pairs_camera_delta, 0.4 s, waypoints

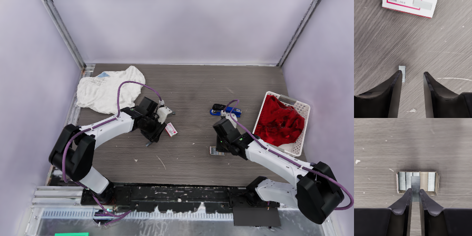R 190 122 953, -5 -4 100, 100 7 5, 11. L -100 86 983, 38 27 88, 68 56 -47, 29. Camera 948, -1 -50 -86

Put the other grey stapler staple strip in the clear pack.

R: position x=+16 y=+17 z=+10 rotation rx=-1.5 ry=+4.8 rz=-2.8 grip=-4 | L: position x=-14 y=+2 z=+10 rotation rx=+4.1 ry=-3.2 rz=+3.0 grip=+1
